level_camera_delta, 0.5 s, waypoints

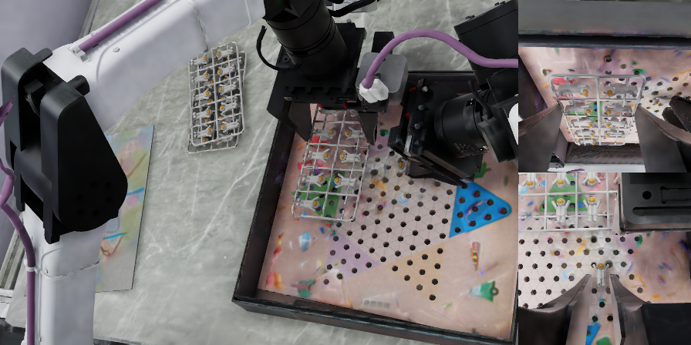R -107 684 358, -82 53 23, 28 0 96, 21. L -184 669 409, -1 100 -1, 96 0 -27, 76. Camera 718, -35 82 45, 92 39 0

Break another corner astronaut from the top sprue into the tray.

R495462500500500500498 L499500500499500500459
